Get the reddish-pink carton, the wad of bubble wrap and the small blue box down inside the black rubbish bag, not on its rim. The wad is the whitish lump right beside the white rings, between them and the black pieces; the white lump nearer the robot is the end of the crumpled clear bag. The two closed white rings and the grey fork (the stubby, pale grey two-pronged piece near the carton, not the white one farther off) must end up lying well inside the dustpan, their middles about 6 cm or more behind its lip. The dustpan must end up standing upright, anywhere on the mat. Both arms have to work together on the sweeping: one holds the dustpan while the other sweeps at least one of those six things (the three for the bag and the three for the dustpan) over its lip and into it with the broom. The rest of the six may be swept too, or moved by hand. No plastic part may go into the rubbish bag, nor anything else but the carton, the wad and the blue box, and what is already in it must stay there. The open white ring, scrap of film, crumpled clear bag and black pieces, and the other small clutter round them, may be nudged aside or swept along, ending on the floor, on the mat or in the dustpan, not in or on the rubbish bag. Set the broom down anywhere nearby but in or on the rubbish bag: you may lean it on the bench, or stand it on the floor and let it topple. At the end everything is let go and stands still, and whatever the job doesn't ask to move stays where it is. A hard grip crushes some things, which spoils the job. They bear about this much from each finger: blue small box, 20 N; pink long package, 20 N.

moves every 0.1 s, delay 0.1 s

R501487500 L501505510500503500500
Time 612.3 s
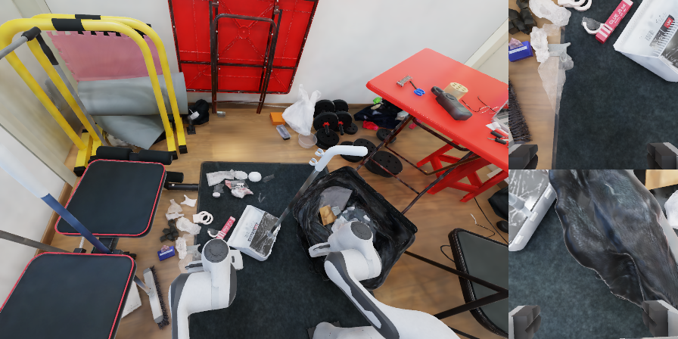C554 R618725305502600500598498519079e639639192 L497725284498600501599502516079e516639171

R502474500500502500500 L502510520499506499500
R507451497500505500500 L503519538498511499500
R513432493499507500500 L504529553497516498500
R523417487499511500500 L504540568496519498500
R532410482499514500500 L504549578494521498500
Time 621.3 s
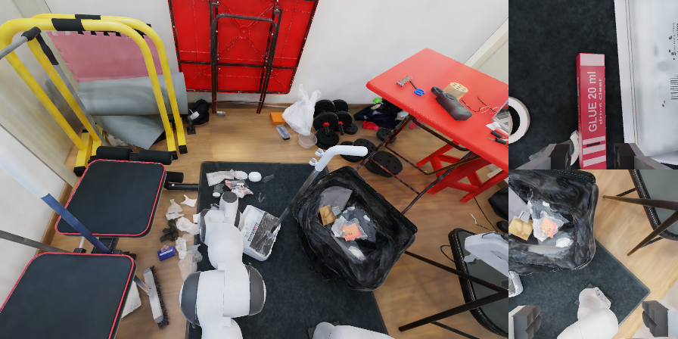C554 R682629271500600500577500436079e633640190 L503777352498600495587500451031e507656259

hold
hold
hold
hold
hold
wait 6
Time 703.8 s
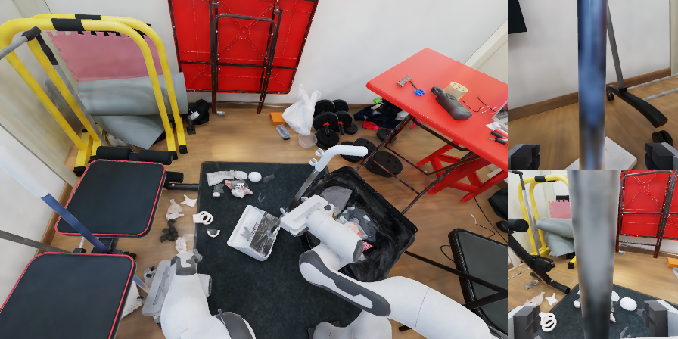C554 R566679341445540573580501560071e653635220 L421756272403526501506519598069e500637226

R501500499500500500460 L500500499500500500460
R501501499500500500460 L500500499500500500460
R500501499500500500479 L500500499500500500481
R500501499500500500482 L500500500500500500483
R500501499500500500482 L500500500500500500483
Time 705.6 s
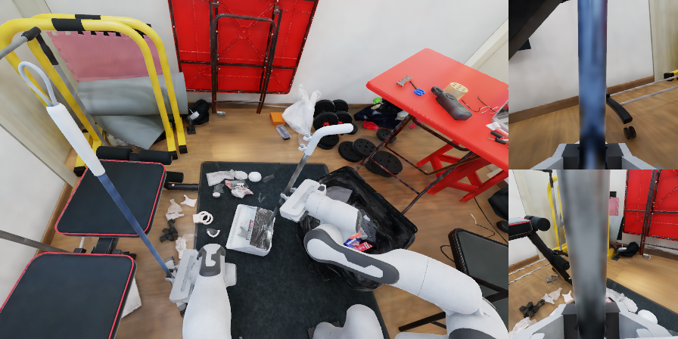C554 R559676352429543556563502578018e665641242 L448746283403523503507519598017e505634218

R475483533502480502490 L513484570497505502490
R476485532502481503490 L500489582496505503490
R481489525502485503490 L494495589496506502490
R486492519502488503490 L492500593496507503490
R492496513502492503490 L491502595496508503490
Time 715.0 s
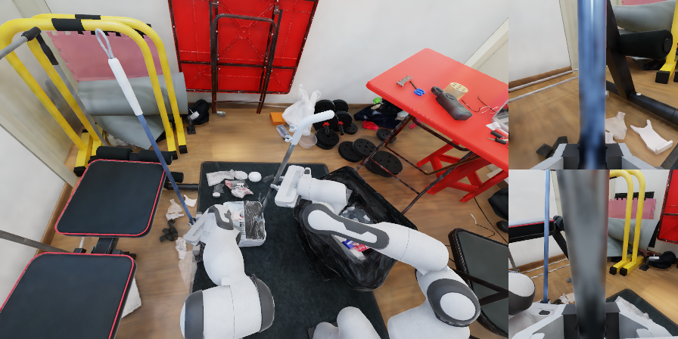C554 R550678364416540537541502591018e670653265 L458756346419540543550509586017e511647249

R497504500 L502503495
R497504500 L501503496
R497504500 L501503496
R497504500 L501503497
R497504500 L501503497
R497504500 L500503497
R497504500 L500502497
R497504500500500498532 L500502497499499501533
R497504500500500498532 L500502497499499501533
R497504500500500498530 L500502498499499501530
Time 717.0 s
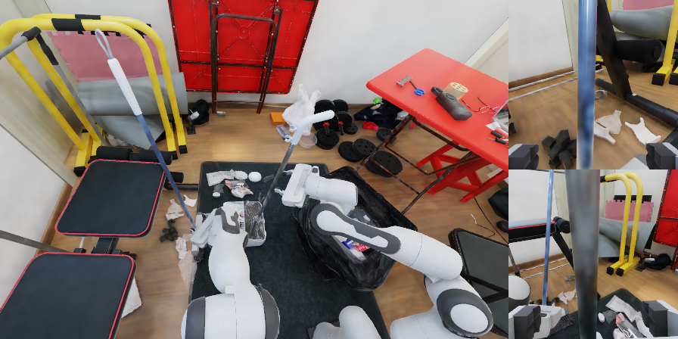C554 R557671362417541539542498591078e674652259 L468751343418539542549508587078e513644244

R524485481497499501500 L519476477
R512495485497498502500 L508487482
R504501488497498502500 L501496487
R501503490497498501500 L499500490
R501503491497499501500 L499502492
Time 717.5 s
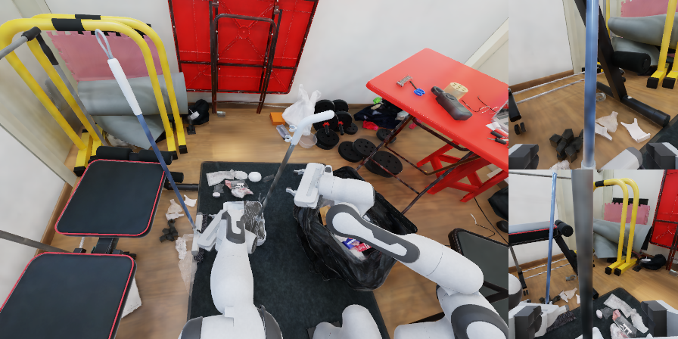C554 R565666359417541539542498591077e679651251 L474743338419539543549507587078e513639234

R502502492497499501500 L500501494
R502501493 L500500495
R503500495 L500499497
R503500497 L500498498
R502500499
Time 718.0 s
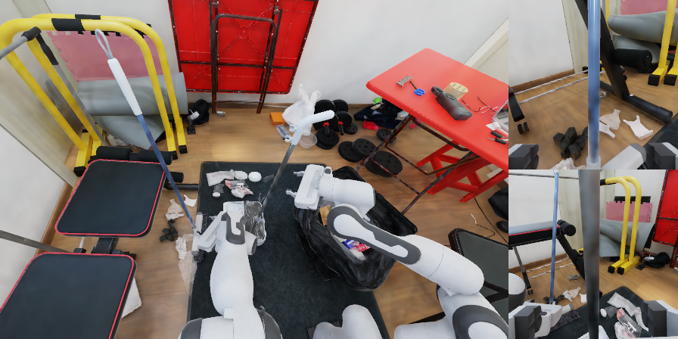C554 R565666357417541537541501591077e680652251 L474744337419540542549510586078e513638233

hold
hold
hold
hold
hold
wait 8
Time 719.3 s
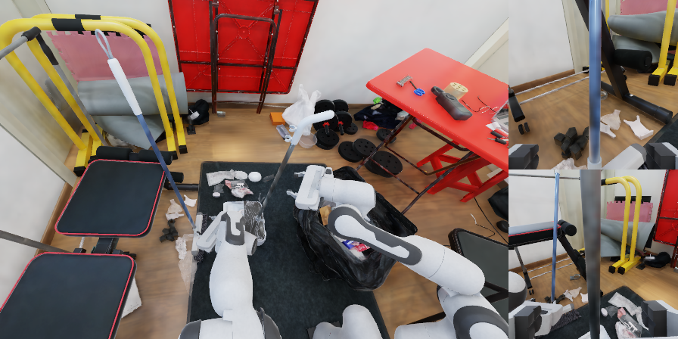C554 R565666356417541537541501591077e681653250 L474743336419540542550510586078e513638232

hold
hold
hold
hold
hold
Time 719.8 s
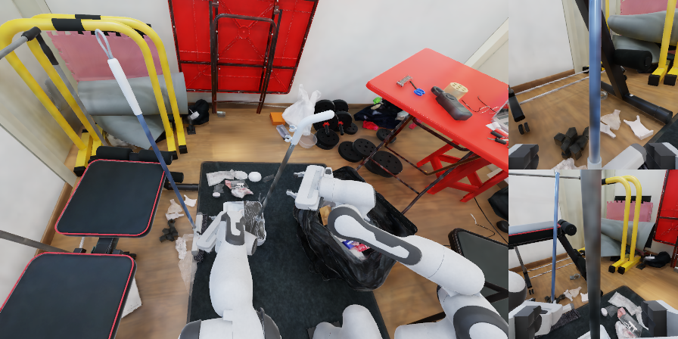C554 R565666356417541537541501591077e681653250 L474743336419540542550510586078e513638232

done
